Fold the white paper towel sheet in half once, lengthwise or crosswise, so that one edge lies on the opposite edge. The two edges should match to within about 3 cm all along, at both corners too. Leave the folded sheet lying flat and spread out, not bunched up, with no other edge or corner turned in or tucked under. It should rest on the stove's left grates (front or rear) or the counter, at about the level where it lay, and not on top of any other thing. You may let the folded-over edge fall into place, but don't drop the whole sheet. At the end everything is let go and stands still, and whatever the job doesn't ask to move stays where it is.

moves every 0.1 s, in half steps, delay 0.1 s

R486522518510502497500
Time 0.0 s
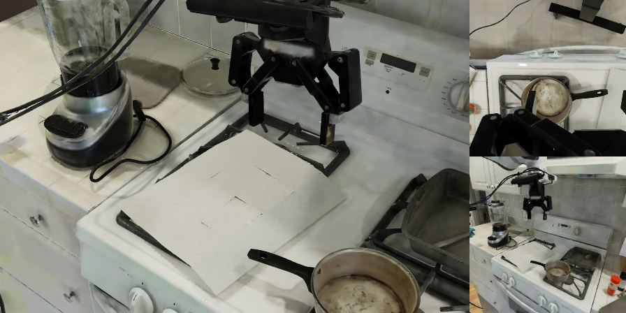C540 R515603380501597475420516558086e426539317

R474542535519506492500
R469550542524508492500
R456556544529510488500
R450558546533510487500
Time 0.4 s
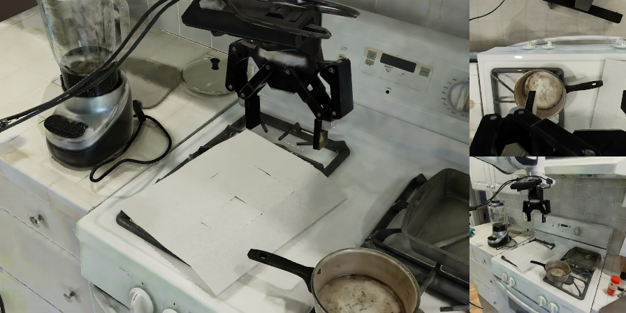C540 R514608385502598481421513560086e424539316

R452550540530510487500
R448554538531510488500
R451552538531512488500
R454550536530512490500
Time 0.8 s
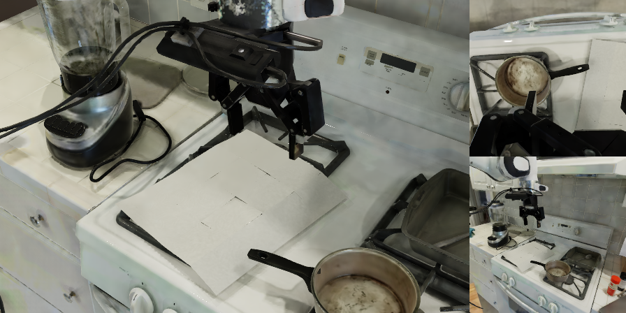C540 R509617393507600495424509565086e419540312

R464534523521508491500
R468528517519508492500
R473522518518506494500
R476520518518506494500
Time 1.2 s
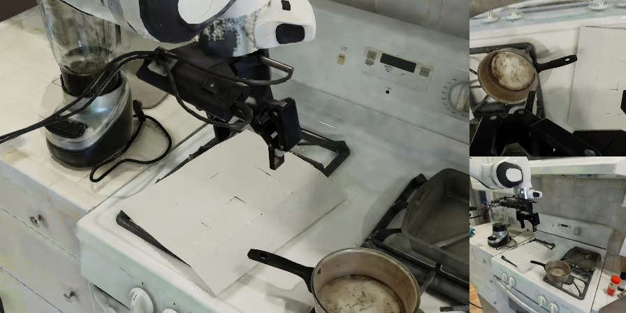C540 R504623397511599504427505568086e415541308

R477518516515506493500
R480514513514506495500
R480512510512506496500
R480510510512506496500
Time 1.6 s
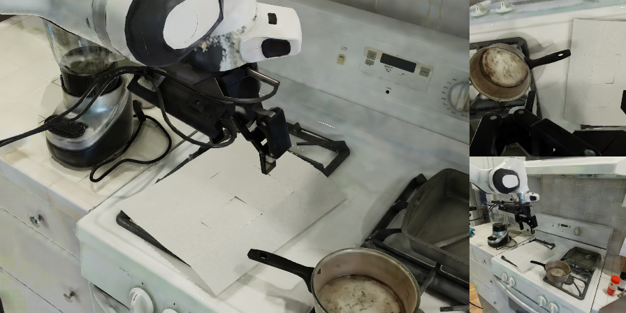C540 R502627400514599510428503569086e413541307

R483510511512504496500
R483508511512504496500
R485504507510504497500
R487500503509504498500
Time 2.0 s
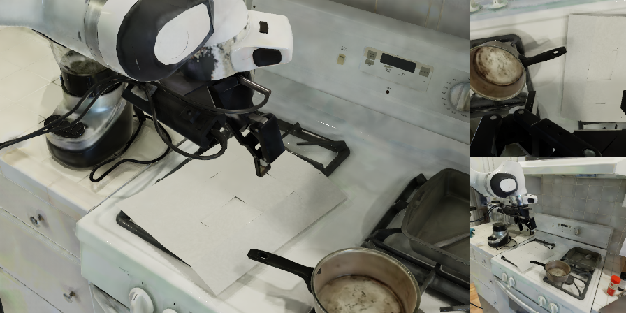C540 R501629402515598513429501570086e412541306

R488496501506504498500
R490494500504502499500
R491494502
R493494501
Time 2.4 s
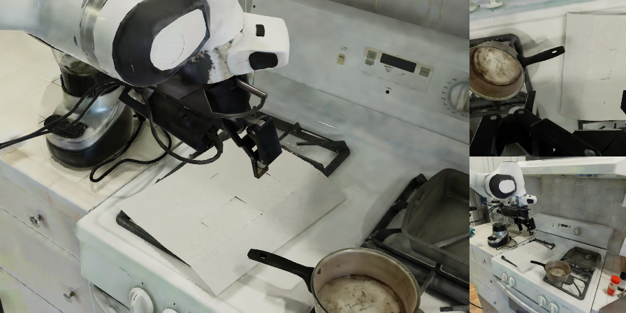C540 R501629402515598514429501571086e411542305

R493496501
R494498499
hold
hold
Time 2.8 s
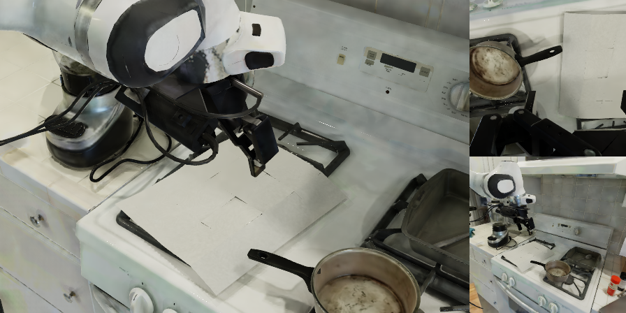C540 R500628402516598515430500571086e410542304

hold
hold
hold
hold
R514524515501500504460
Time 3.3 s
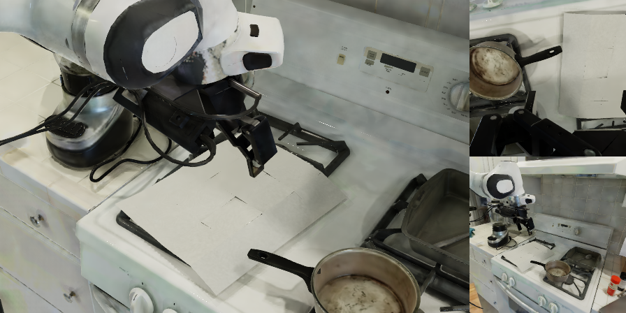C540 R499628402516597516430500571086e410542305

R526546530501500507460
R537570542500500510461
R535562536499498511471
R539566541497498512481
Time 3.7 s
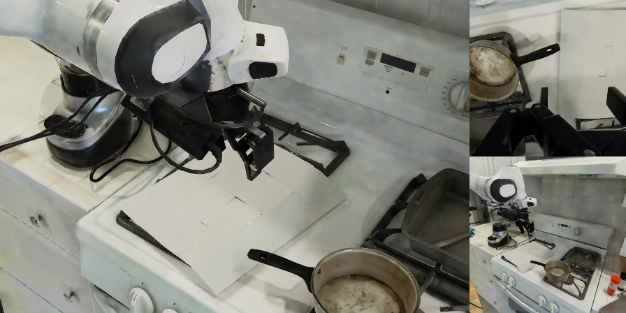C540 R501635406514598517430498572052e415541308

R544566547498496514491
R552570554500496513500
R543554543499496511500
R544560544499494511500
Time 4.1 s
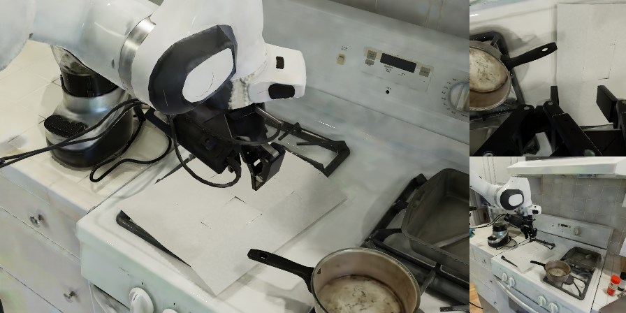C540 R505643410510598517431494572043e423539315

R547564547499494511500
R550572552500494513500
R542558541499494511500
R544564544499494511500
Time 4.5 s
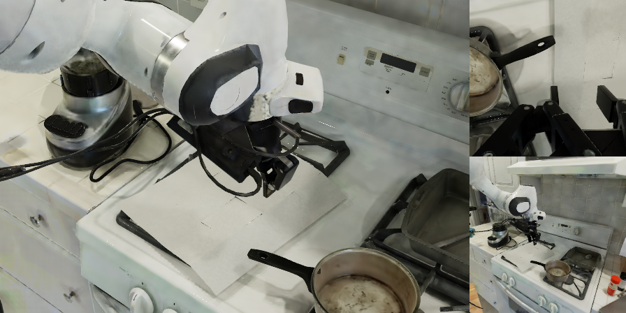C540 R509651415505598517431491572043e432539323

R547568547499494511500
R550578552500494513500
R542562541499494511500
R545570541499494511500
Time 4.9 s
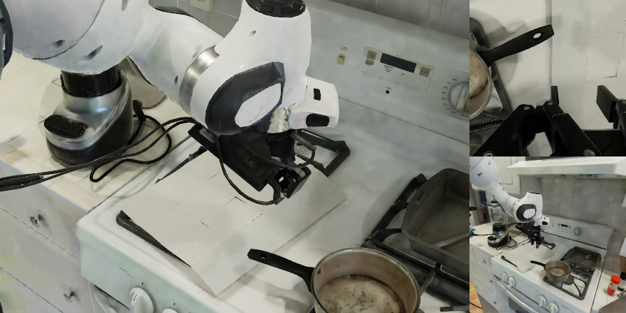C540 R513660421500599517431487572043e441541332

R544574544499494511500
R548582549500494513500
R541566539500494510500
R542572541500494510500
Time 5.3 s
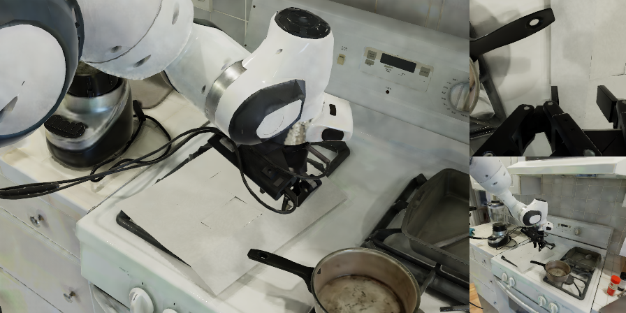C540 R517669426495598517432484571043e450545339

R543578543500494510500
R543582543499494511500
R537572537500494510500
R533568533500494510500
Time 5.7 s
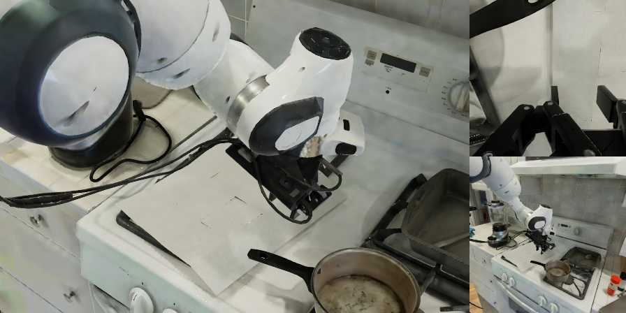C540 R521678430490598517432481571043e458550346

R529562528499494508500
R525554526501494507500
R521548524501494507500
R518544519501494507500
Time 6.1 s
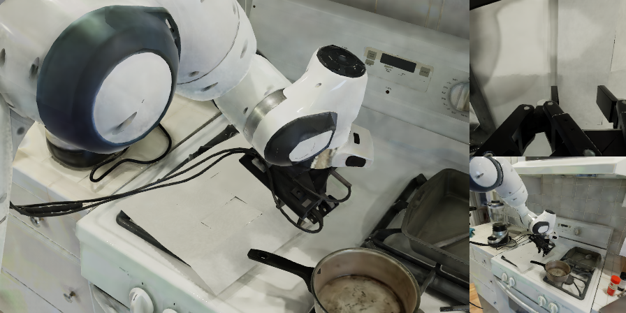C540 R524685433487598517433479571043e464555351

R515538516499494506500
R512534516499494506500
R511532514499494506500
R510532513499494506500
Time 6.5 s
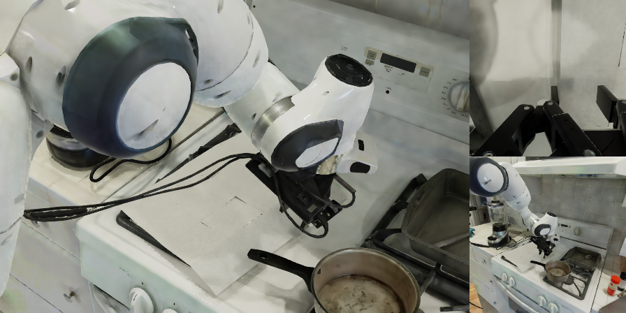C540 R526689435486597518433478571043e468558353

R509532511499494506500
R506526508499494506500
R505522506499494506500
R504516505499494506500
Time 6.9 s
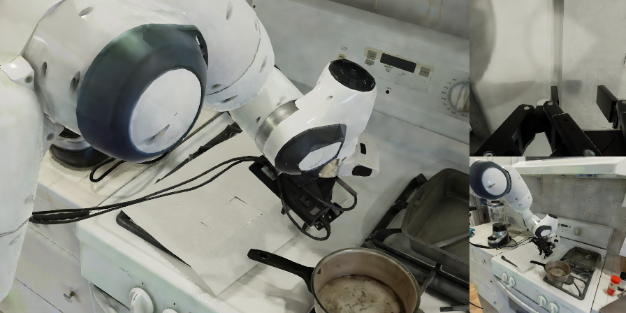C540 R527692436485597518433477571043e469559354

R502514503501494504500
R502514503499494506500
R501514502498494504500
R501512502498494504500
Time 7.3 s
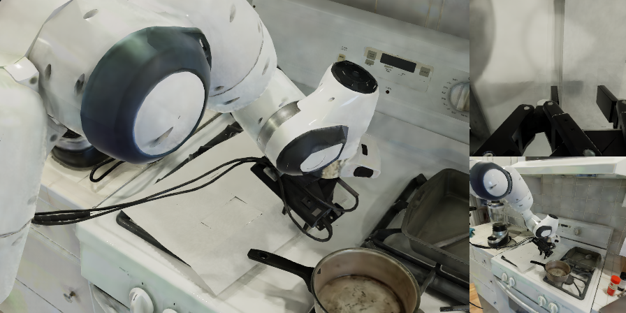C540 R527692436484597518433476570043e470560355

R498508501
R500504500
hold
hold
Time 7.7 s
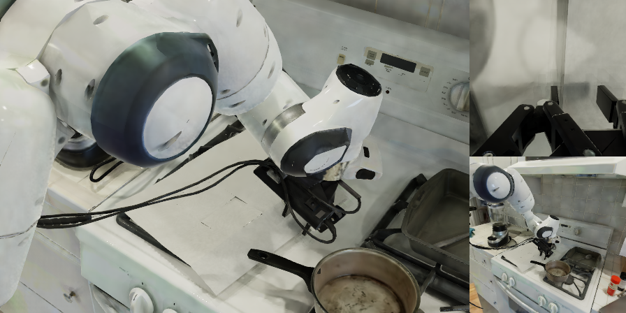C540 R527694437483597517432476569043e471562356

hold
hold
R498498497
R498498497
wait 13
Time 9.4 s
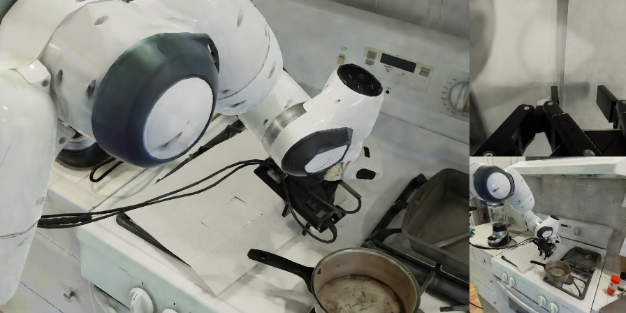C540 R527693436482597517432475569043e471562356

hold
hold
hold
hold
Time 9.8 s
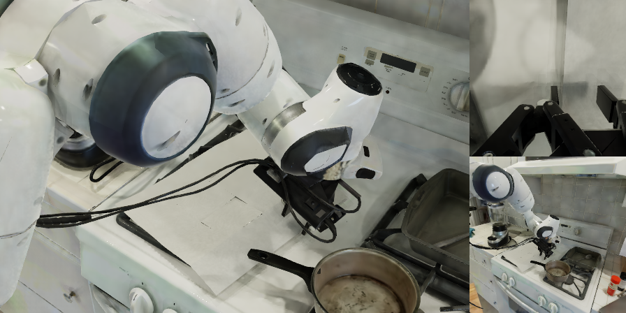C540 R527693436482597517432475569043e471561355

hold
R504504499
R508508497
R508510494
R511514491
R511516494
R510520497
R510522500
R510526503
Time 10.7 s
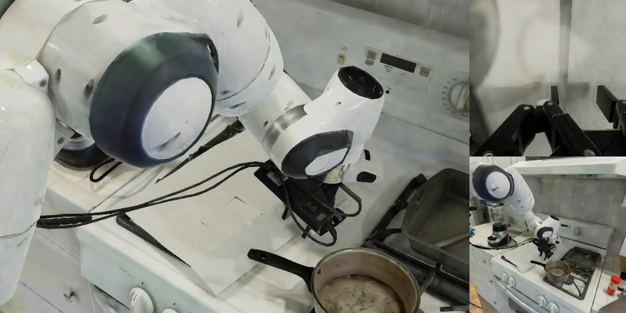C540 R527694435482597516432476569043e471561355

R511528504
R514530505
R515532506
R515532506
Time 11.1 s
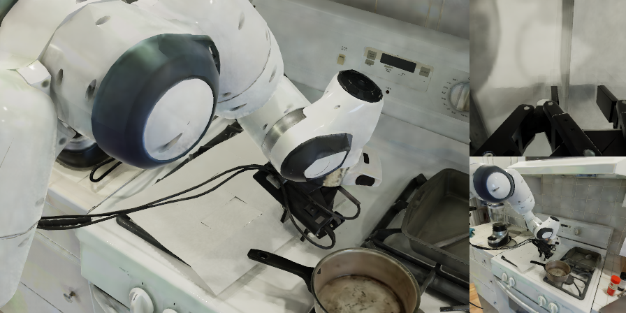C540 R527696434481597516432476569043e472562355

R516532508
R515532509
R515532509
R515532509
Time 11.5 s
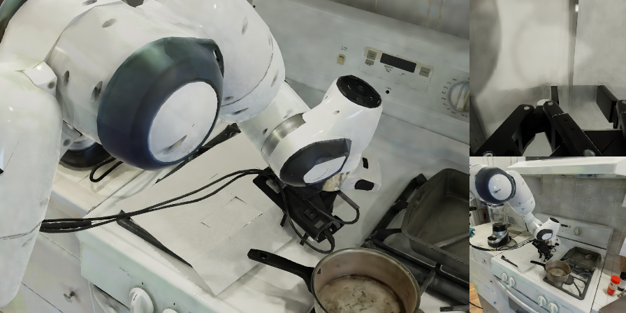C540 R527698434481597516432476570043e472563356

R515532509
R516532511
R516532511
R500500500500500500500
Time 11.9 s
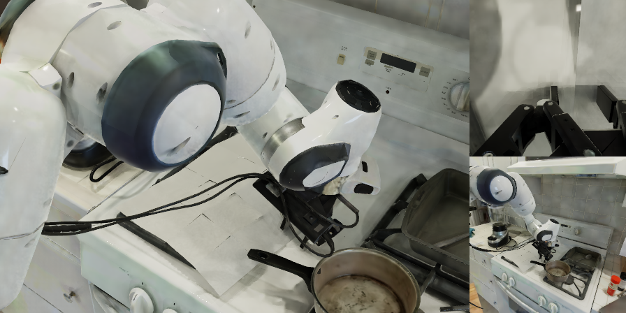C540 R527699434482597516432476570043e473563356

hold
hold
hold
R500498500
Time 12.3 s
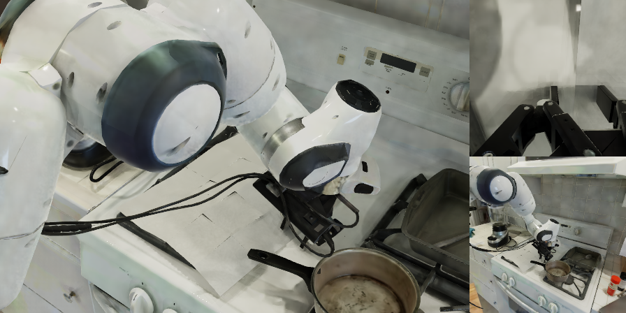C540 R527699434482597516432476570043e473563356

R500494500
R500494500500500500460
R500496500500500500460
R499498498500500500462
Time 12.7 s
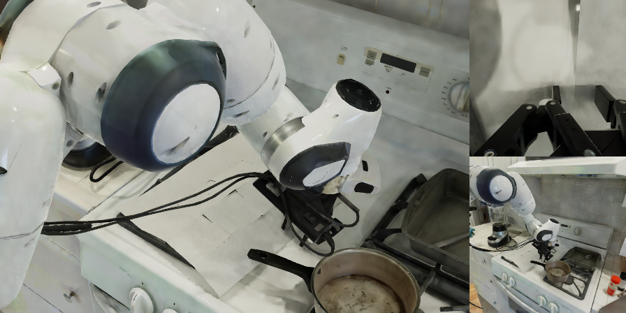C540 R527699434482597516432476570034e473563356

R499498498500500500472
R499500498500500500482
R500498500500500500491
R500500500500500500492
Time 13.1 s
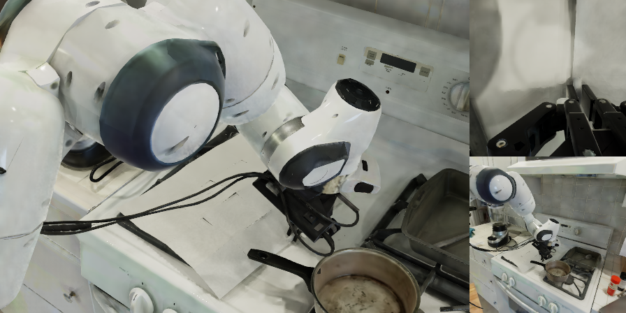C540 R527699434482597516432476570008e473563356

R500500500500500500492
hold
hold
hold
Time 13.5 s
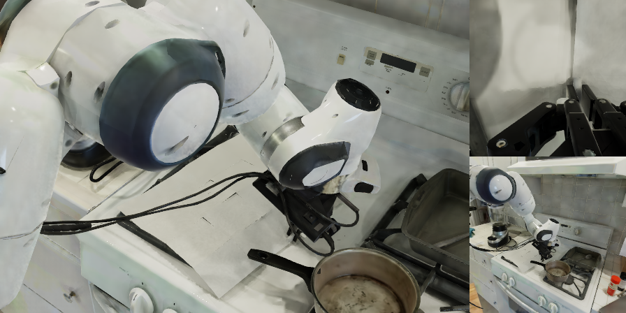C540 R527699434482597516432476570008e472562356

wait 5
R497474502496500495492
R496448505495500491492
R489422509488500484492
R483402511484500482492
R471384518480500480492
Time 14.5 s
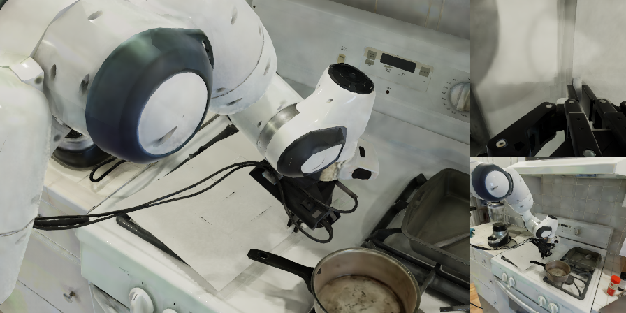C540 R526692435486598514431480569008e469560355

R462374527480502480492
R451378538480502480492
R444384551481502482492
R462424539486502488492
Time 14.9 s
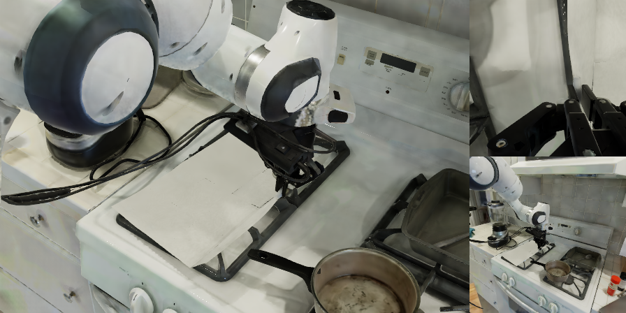C540 R520674440495600504429494570008e459553353

R484462525492504493492
R509492508495504496492
R520508500
R520510500
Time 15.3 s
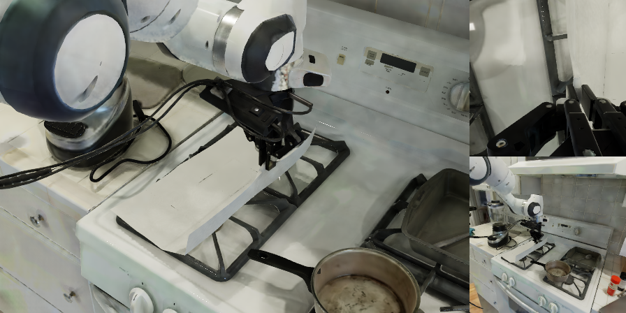C540 R515666444499600501429499571008e454551353

R514508505
R510508510
R506506511
R505504509
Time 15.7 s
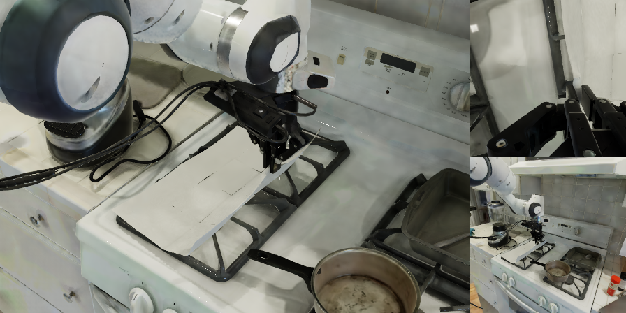C540 R516666443500600500430500571008e455551353

R502502506
hold
hold
hold
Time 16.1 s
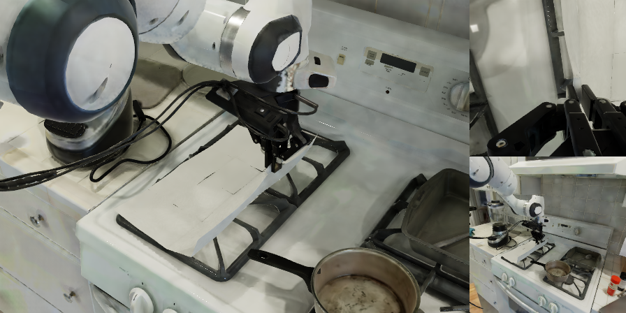C540 R516667445500600500430500571008e455552354

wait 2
R478486517
R458476537
R446466552
R437468562
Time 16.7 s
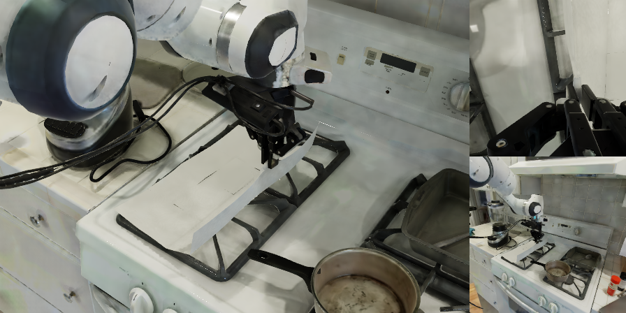C540 R514666447500600499430500571008e454552355

R432474566
R437482562
R438496563
R439508568
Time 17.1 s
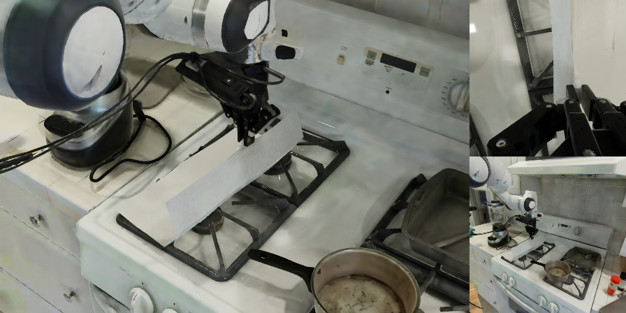C540 R502661457500600500430500571008e452553358

R443516567
R442528568
R444536569
R449540562
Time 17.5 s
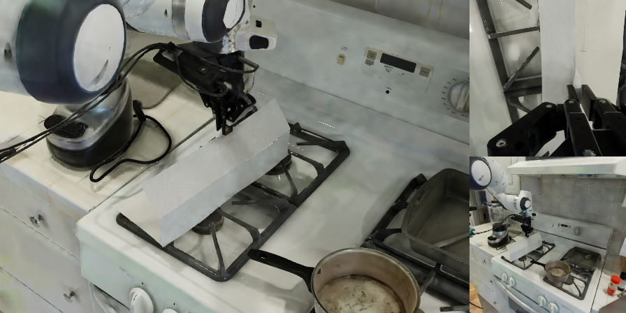C540 R493663466500600499430501571008e451555362

R464532548
R473532541
R481530535
R482528532
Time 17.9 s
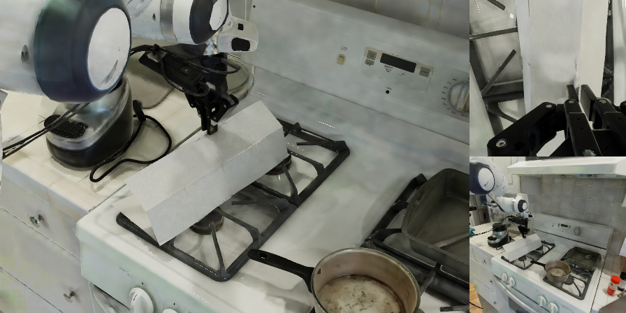C540 R488668472500600498430501571008e450559367

R483526531
R484524528
R485520527
R487520525
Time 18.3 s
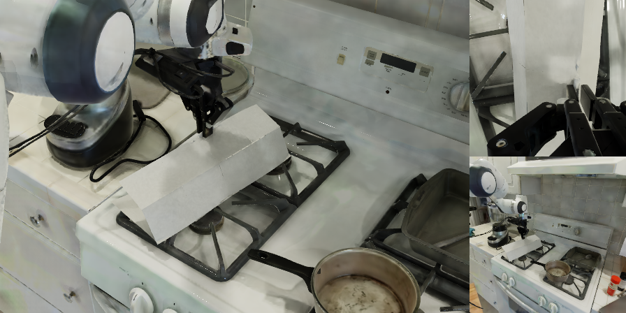C540 R485671474500600498430502571008e450561369

R488518527
R488518527
R490516526
R494514522
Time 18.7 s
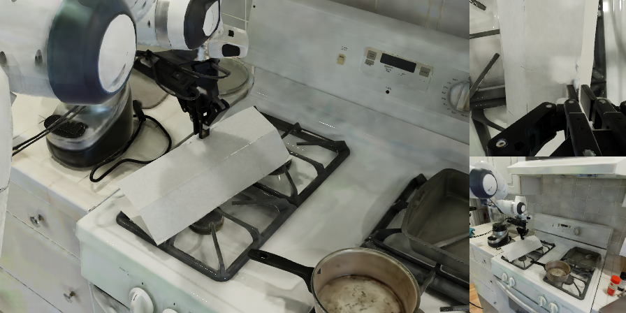C540 R484673475500600497430502571008e450562371

R496510518506500501492
R498506517506500501492
R498504517506500501492
R499504516506500501492
